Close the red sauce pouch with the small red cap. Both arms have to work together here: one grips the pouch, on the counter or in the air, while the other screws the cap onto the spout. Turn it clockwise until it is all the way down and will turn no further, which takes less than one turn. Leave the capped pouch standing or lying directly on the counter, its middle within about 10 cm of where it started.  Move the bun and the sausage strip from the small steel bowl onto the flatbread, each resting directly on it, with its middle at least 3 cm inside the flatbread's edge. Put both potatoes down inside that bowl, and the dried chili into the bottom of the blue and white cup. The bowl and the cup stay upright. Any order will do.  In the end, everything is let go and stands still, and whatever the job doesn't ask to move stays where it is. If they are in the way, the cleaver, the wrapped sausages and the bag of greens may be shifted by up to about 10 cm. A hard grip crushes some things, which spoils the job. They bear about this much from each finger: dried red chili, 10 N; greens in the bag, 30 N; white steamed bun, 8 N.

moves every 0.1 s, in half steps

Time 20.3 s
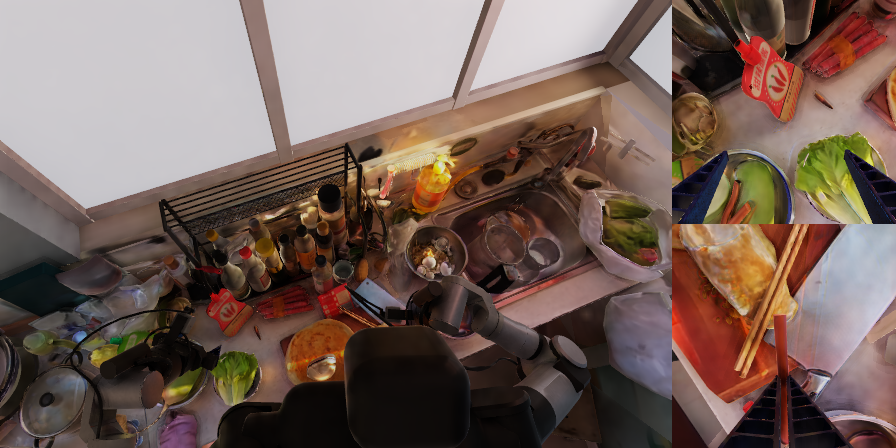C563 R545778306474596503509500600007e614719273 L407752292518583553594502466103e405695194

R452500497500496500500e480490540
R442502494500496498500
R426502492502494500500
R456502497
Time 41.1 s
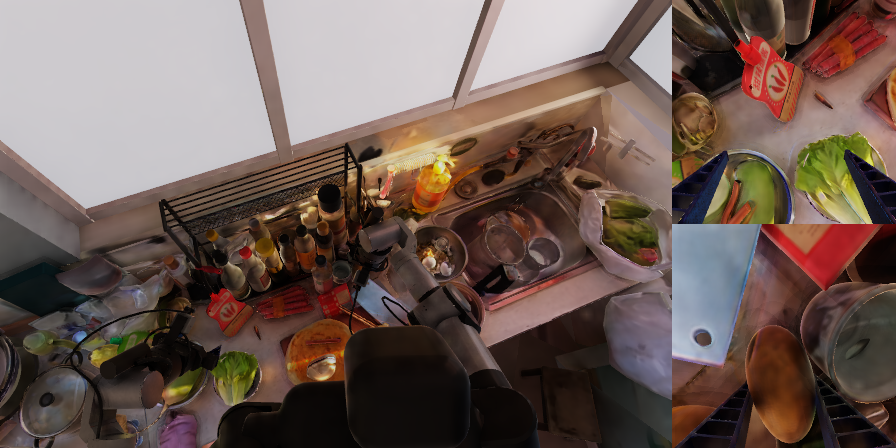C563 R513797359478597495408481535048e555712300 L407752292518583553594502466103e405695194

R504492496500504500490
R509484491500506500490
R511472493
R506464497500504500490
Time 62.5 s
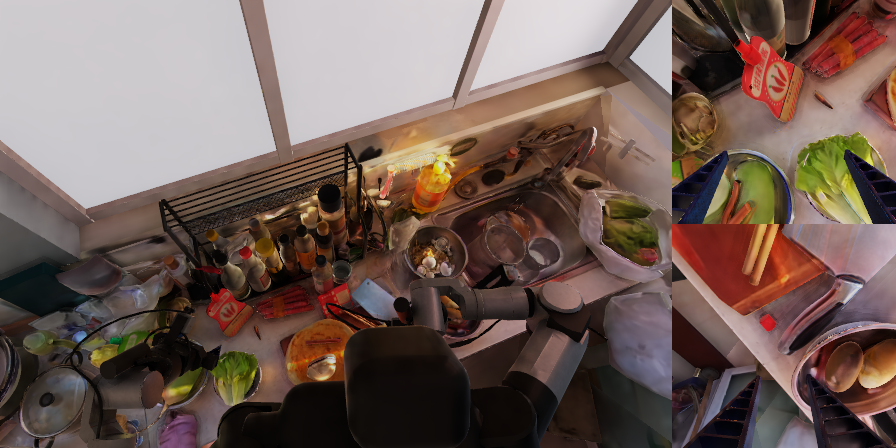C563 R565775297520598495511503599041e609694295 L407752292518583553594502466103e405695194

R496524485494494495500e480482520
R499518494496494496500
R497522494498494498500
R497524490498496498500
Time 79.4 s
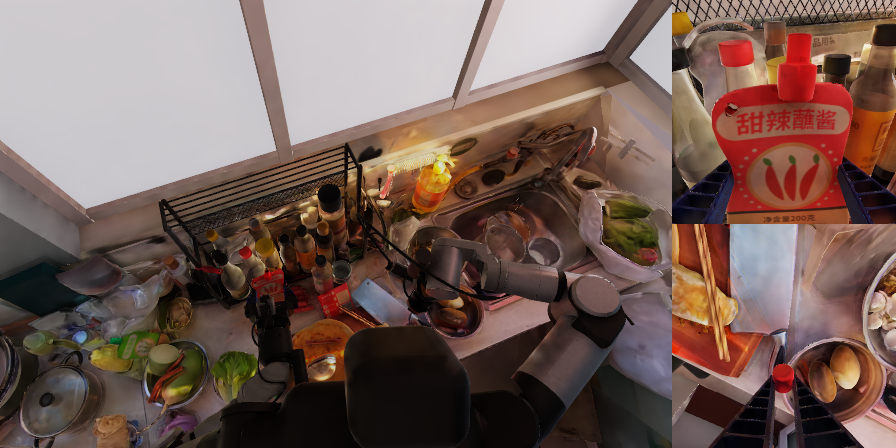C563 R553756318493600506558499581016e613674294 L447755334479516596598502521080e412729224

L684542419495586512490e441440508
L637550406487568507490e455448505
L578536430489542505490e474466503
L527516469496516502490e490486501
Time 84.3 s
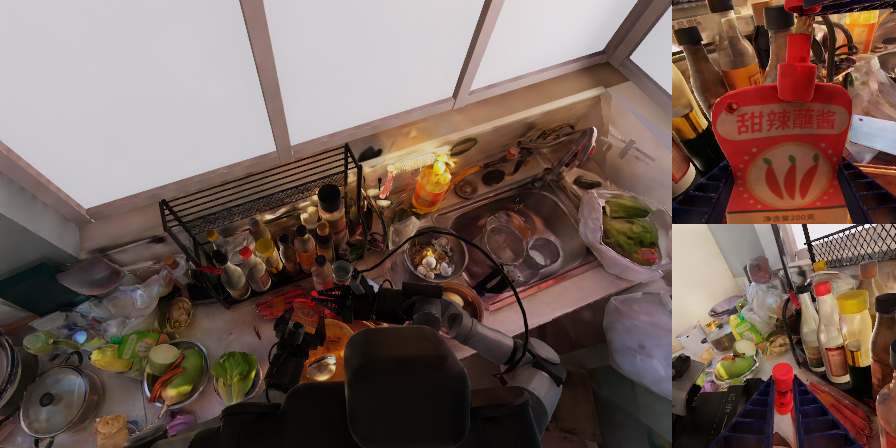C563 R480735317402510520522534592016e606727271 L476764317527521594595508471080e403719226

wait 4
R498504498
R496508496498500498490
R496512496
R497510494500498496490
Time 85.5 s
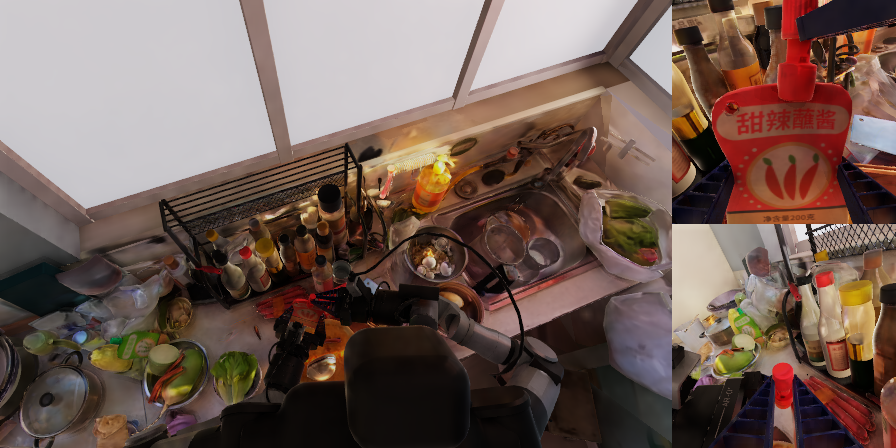C563 R478738316403512519522533592016e605728272 L476764318527521594595508471080e403719226

R500506498
hold
hold
hold
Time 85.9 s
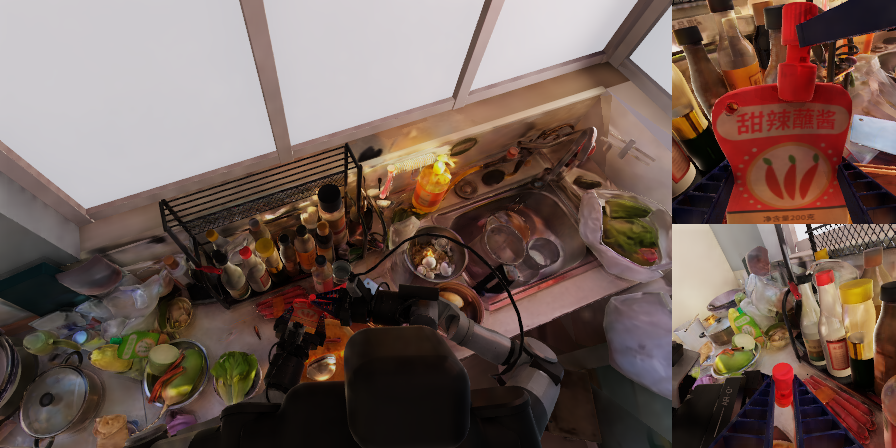C563 R478739316403512519522533592016e605728271 L476764317527521594595508471080e403719226

R500500498500500500521
R500500498500500500521
R500500498500500500515
hold
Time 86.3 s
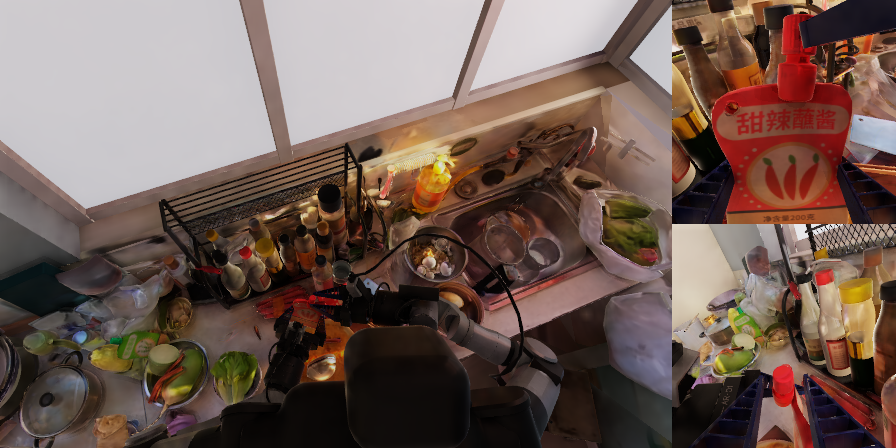C563 R478739316403512519522533592035e605728272 L476764317527521594595508471080e403719226

hold
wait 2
R500502500503492492500
R498502500506484483500
R500500504509480475500
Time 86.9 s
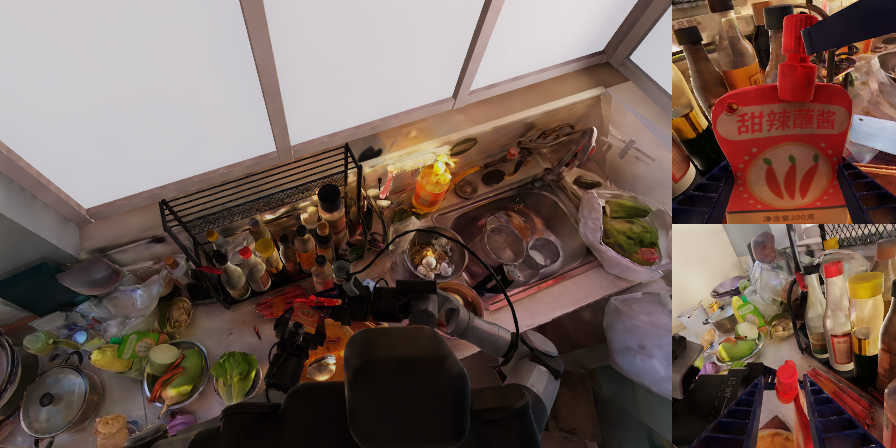C563 R478739315403520512518530594035e605724277 L476764317527521594595508471080e403719226

R500500504511478473500
R500500504511478473500
R502500504511476471500
R502500504509476471500
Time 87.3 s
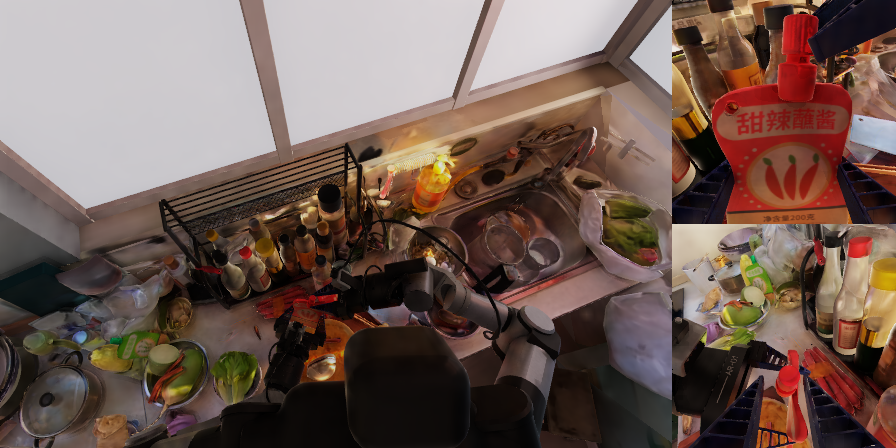C563 R478740315407536499508522597035e602716288 L476764317527521594595508471080e403719226

R499500506511478473500
R498500504511476473500
R498500504509476473500
R497498506509478473500
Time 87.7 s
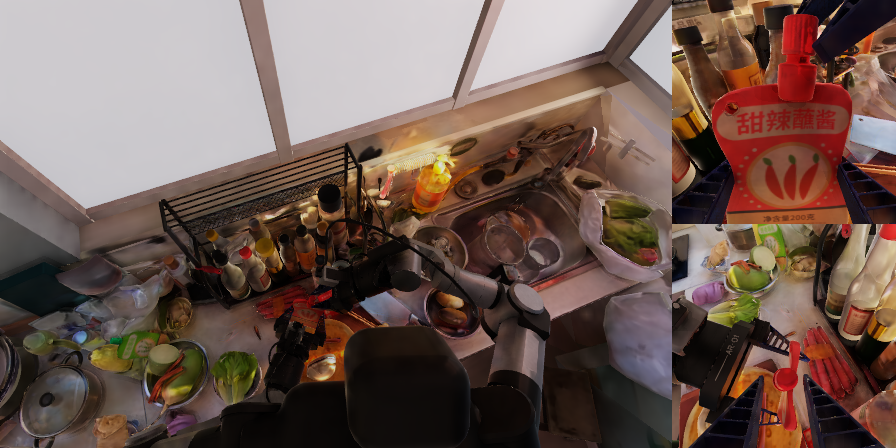C563 R478740315417555487495515599035e594707299 L476764317527521594595508471080e403719226

R500500504511476473500
R500500502511476473500
R500500504509478473500
R500498504509476473500
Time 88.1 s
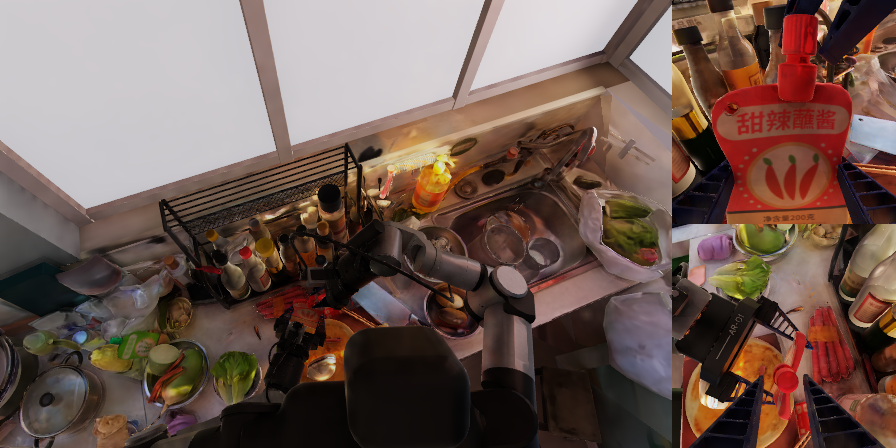C563 R479741315433571478480511597035e583698306 L476764317527521594595508471080e403719225

R500498504509476473500
R498498504509478473500
R498500504511478473500
R500500504511476473500
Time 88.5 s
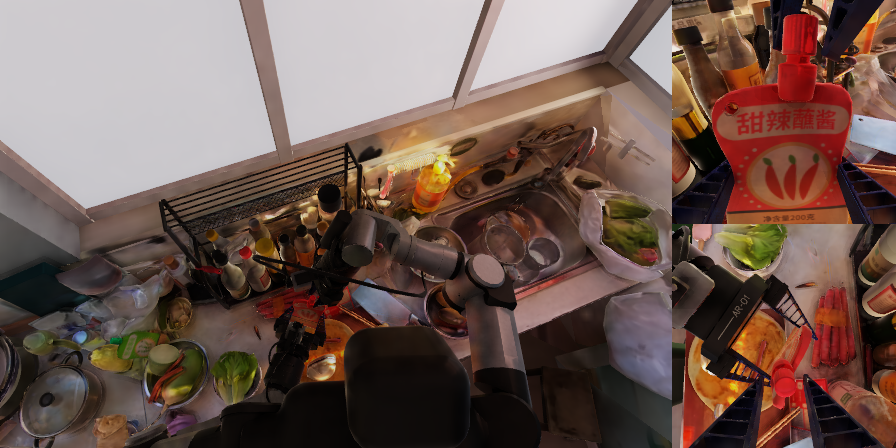C563 R479741315455585473464510593035e567688310 L476764317527521594595508471080e403719225

R500498502509476471500
R500498504509480475500
R500498504508482477500
R502498504503490486500
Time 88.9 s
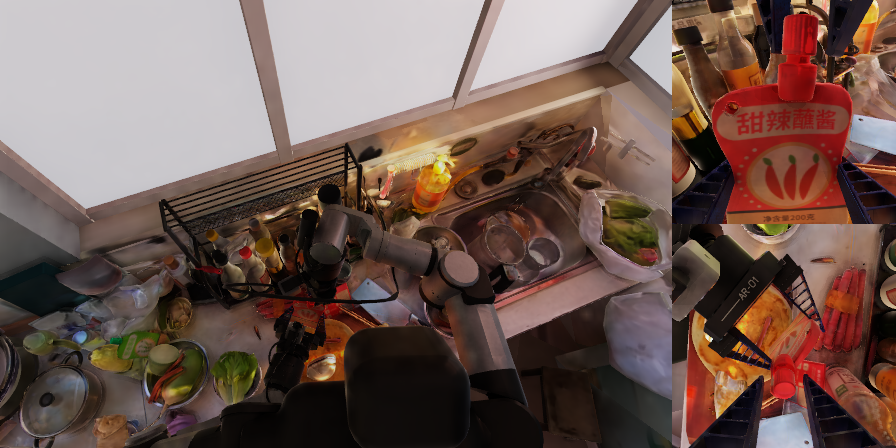C563 R479741315475593473453512587035e553681309 L476764317527521594595508471080e403719225

R498498504
R502500502
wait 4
R502498500
R506496501
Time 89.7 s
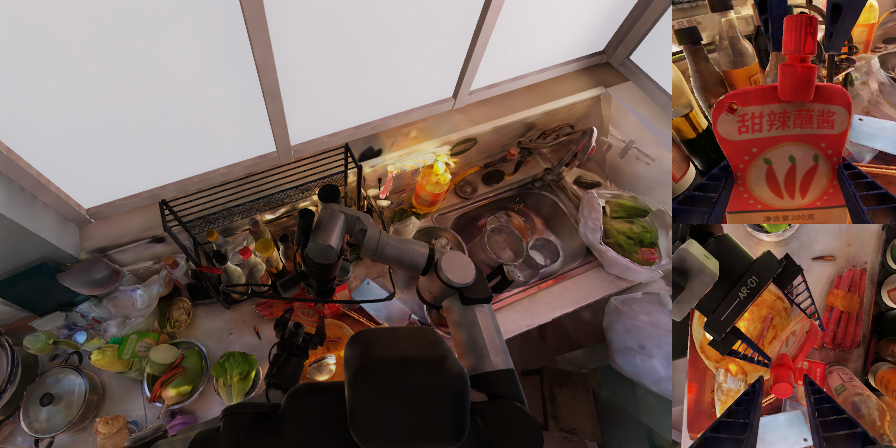C563 R479741315476593473452513587035e552680309 L476764317527521594595508471080e403719225

R504496500500500500493
R500498500500500500493
R500498500500500500486
R500498500500500500486
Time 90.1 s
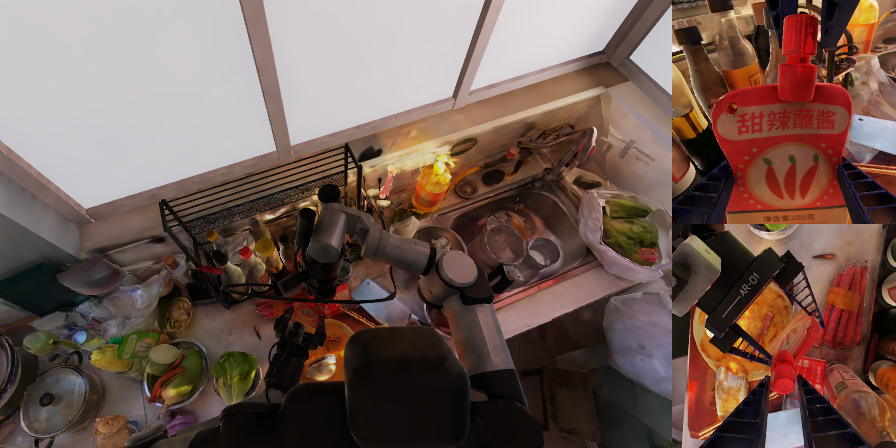C563 R480741315476593473452513587025e552680309 L476764317527521594595508471080e403719225

R498498500500500500486
R498500500500500500489
R498500500500500500490
R500500500500500500490
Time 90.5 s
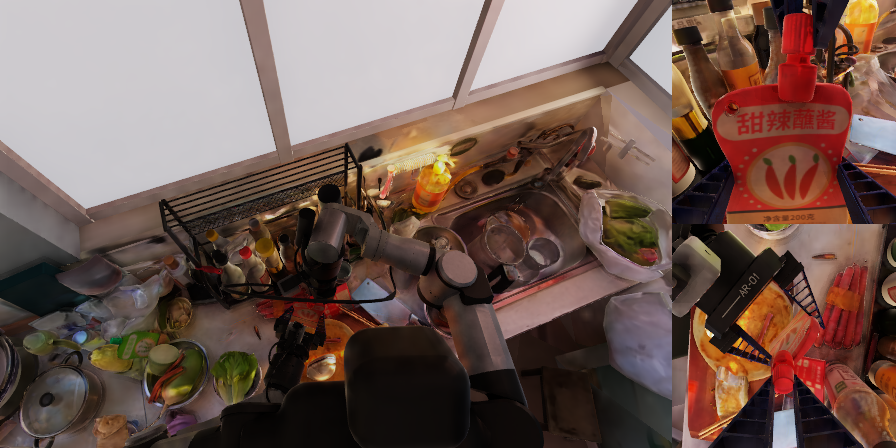C563 R479741315476593473452513587017e552680309 L476764317527521594595508470080e403719225

R500500500500500500494
R500500500500500502494
R498500500489546489494
R498502498479590474490
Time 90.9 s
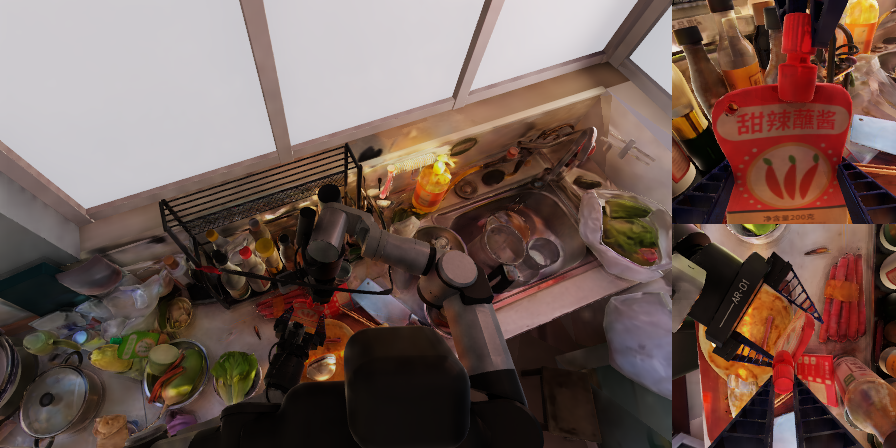C563 R479741315475593473475521595017e552680309 L476764317527521594595508471080e403719225

R500502500473602469490e486478497
R500502500473600471490e490476497
R501502506475602469490
R501504506475602469490
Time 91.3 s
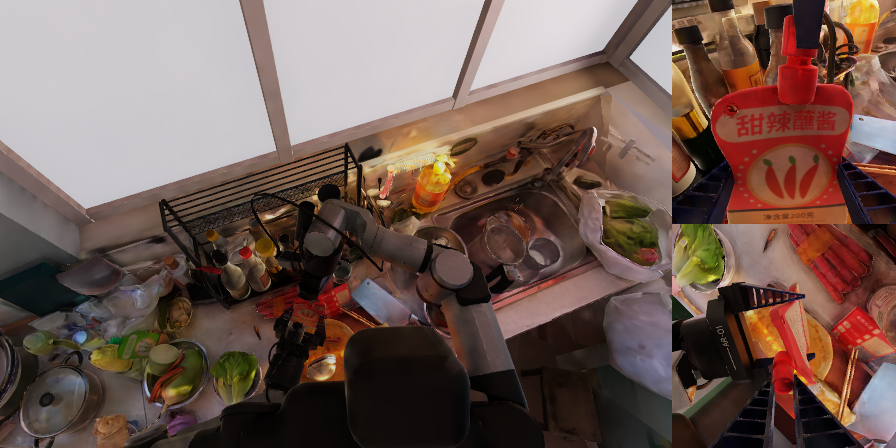C563 R479741314476593473552536577017e550677308 L476764317527521594595508471080e403719225

R501504506475602469490
R501504506475602469490
R501502506475604469490
R501502506475604469490
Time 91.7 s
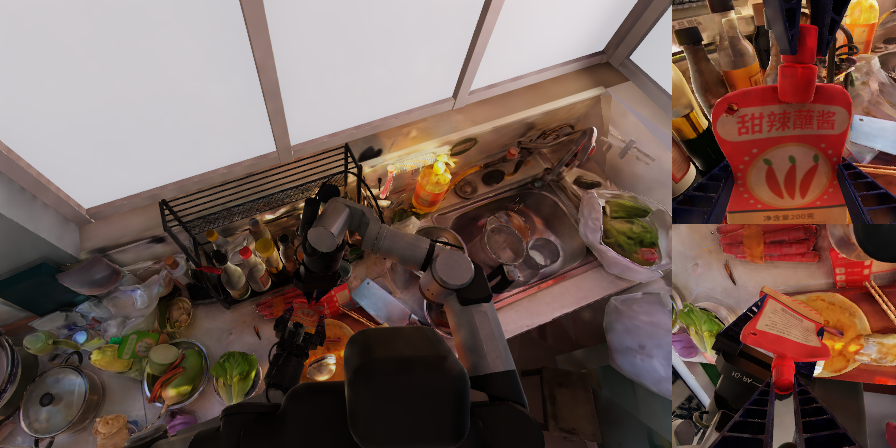C563 R478742315477593472594529519017e551676309 L476764318527521594595508471080e403719225

R504502504475600469490
R504504504475600469490
R504504504475602469490
R504502504475602469490
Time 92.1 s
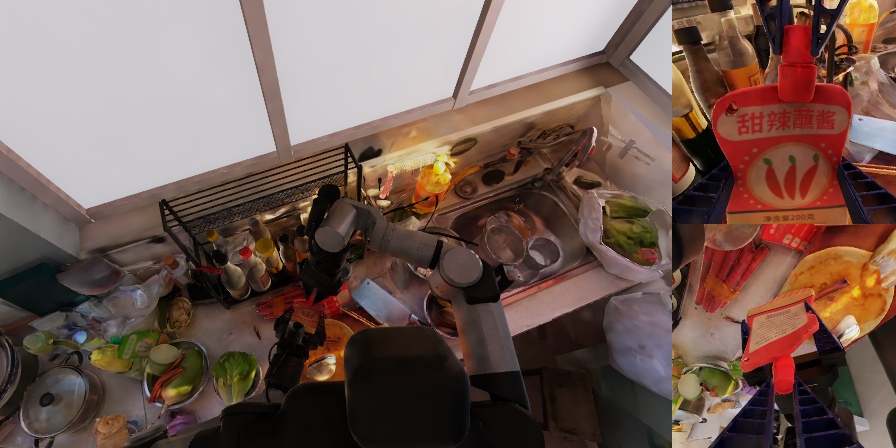C563 R478742315477593472582503443017e555675310 L476764317527521594595508470080e403719225

R504502502475600469490
R504502502475600469490
R506502503475602469490
R508504503475602467490
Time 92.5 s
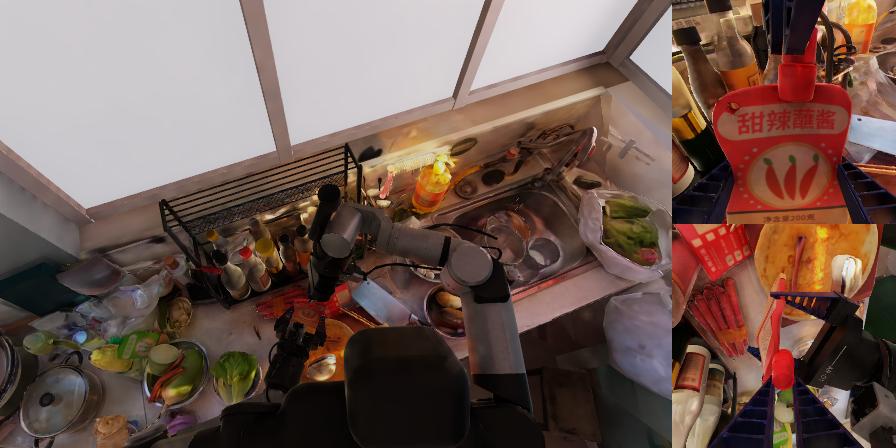C563 R478741316475593472506472404016e559670310 L477764317528521594595508470080e403719225

R510504501473600467490
R510504499473600467491 L496500502
R512506499473600467492 L496500502
R512506497473600467493 L494502501
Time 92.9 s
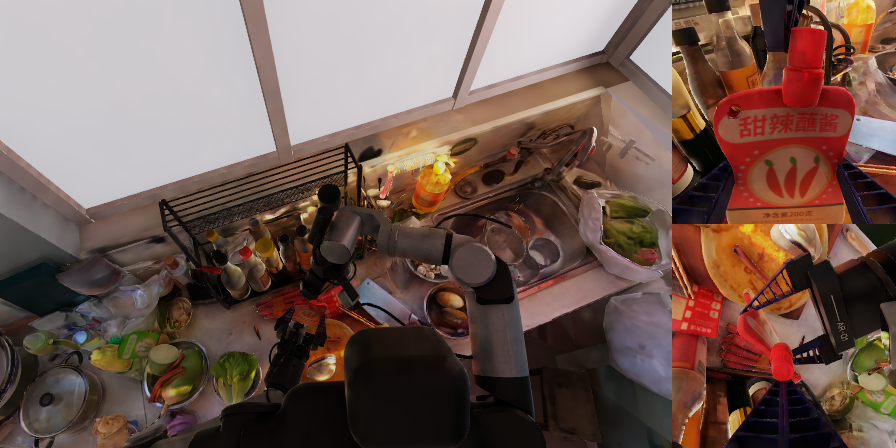C563 R478741316474592472433462437001e559664309 L477763317528521594595508470080e403719225

R512506497486556480500 L496500504
R512506497497512492500 L496500502
R510506499 L496500502
R510506499 L496500502
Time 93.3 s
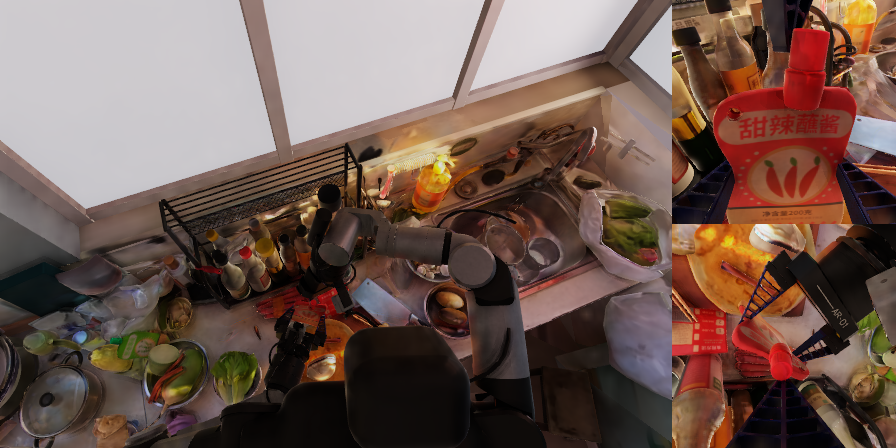C563 R478741316474593472422463449000e559661308 L477763317528521594595508470080e403719226

R510506499
R510506499
R508506499
R508506499
R508506499
R508506497
R508506497
R508506499
R508504499
R508504499
R508504499
R508504499
R508504499
R508504499500498498536
R508504499500498498536
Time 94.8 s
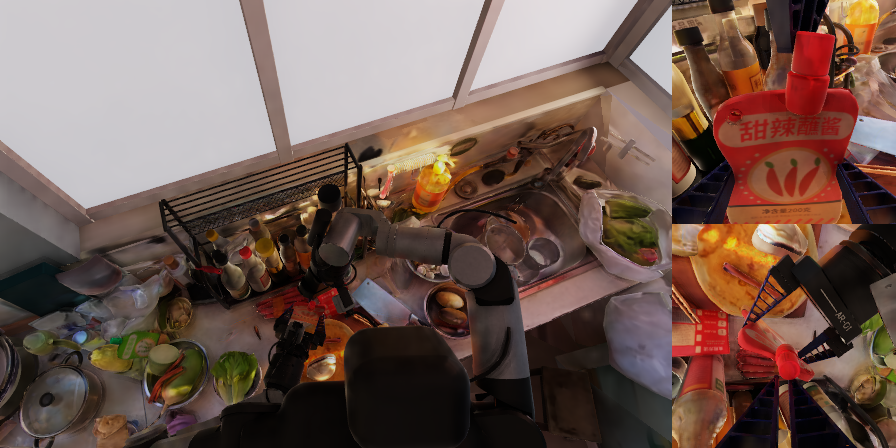C563 R479742316475593472422464448020e559661308 L476763318527521594595508471080e403718226

R504504498500500498526
R498500498500500502506 L504502498
L506500497
L504500498
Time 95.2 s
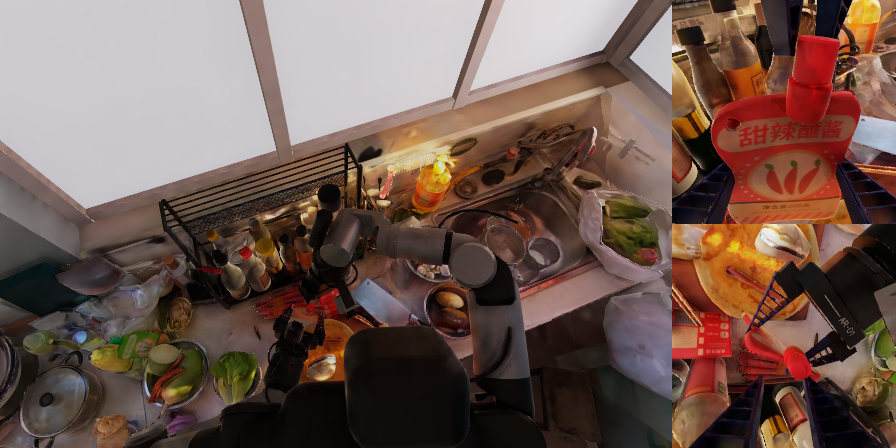C563 R480742315476593472422464448035e559661308 L476764318527521594595508471079e403718226

L504500498
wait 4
R494498495510502499500
R491494491520504498500
R493494487519502496500
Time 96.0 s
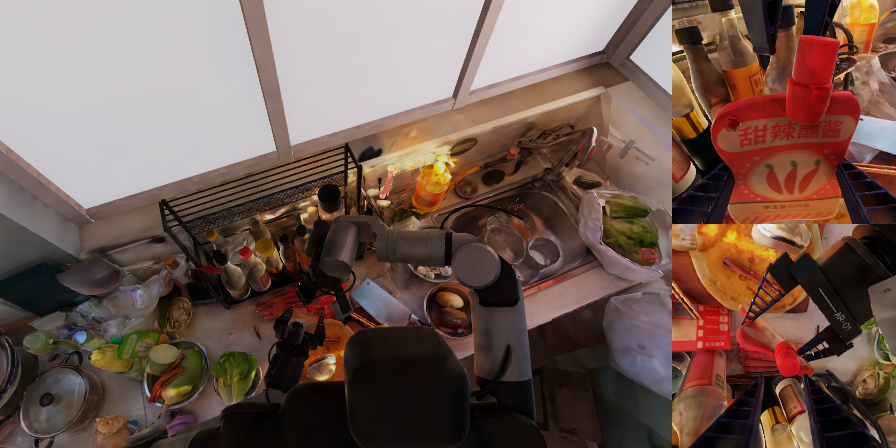C563 R478741314475595480421468448035e560658308 L476764318527521594595508471079e403718226

R501500490512502497500
R505506492510502497500e506492499
R507506491510502497500e506494499
R503504486510502499500
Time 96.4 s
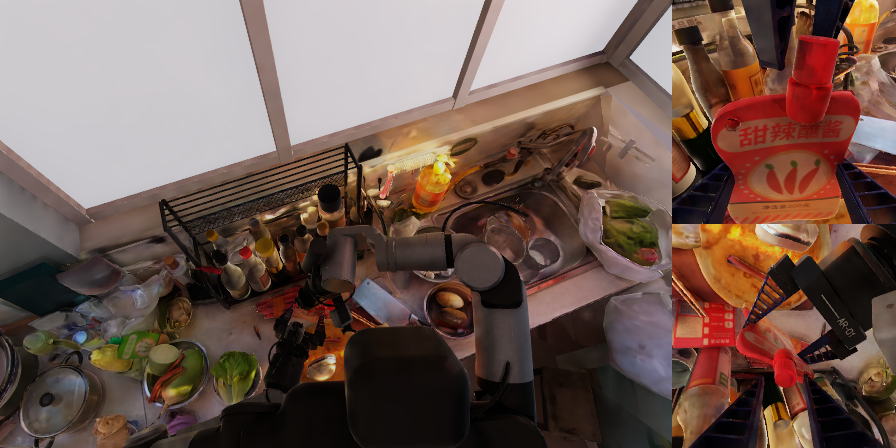C563 R478742312476596488419474447035e560655307 L476764318527521594595508471079e403719226

R505504490512500499500
R507504493508500499500
R504502496514454501493
R502500502524408505493
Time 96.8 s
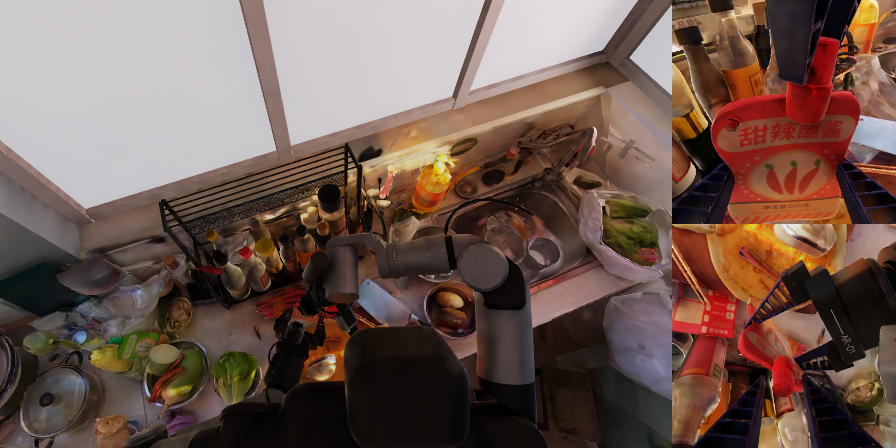C563 R479742311477597493436479426031e561654306 L476764318527521594595508471079e403719226

R500500502523396506495e518548518
R500500502523396508500e514550516
R496500500512442505500
R498500502502488502500
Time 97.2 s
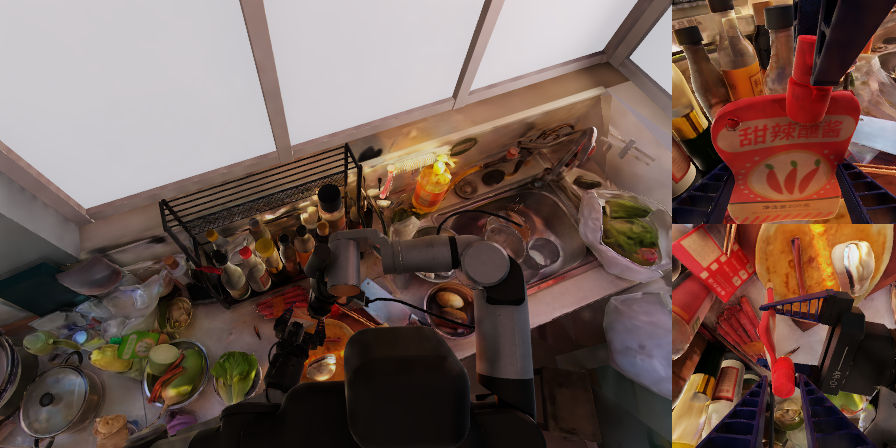C563 R479742311477597492486489402029e563661309 L476764318527521594595508471079e403719226

hold
hold
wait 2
R500500500500500500493
R500500500500500500493
